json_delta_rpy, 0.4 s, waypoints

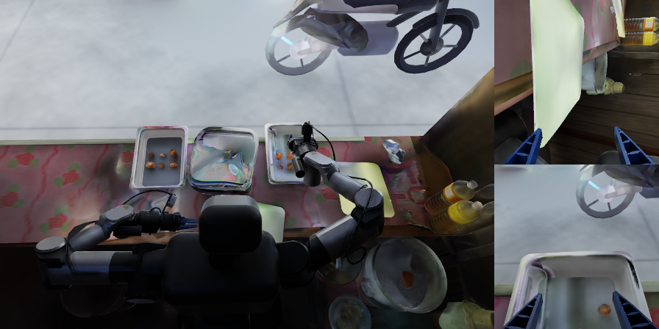R 582 -328 240, 88 1 -48, 1 -100 0, 60. L 208 124 152, 8 -92 -39, -1 -39 92, 60. Camera -139 -49 1292, 48 -3 -88, -3 -100 2

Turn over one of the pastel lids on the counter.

{"right": {"position": {"x": 0.9, "y": -1.5, "z": 0.8}, "rotation": {"roll": -0.1, "pitch": -0.1, "yaw": 0.0}}, "left": {"position": {"x": 2.0, "y": -51.9, "z": -75.7}, "rotation": {"roll": -12.4, "pitch": -0.9, "yaw": 0.5}, "grip": 0.60}}
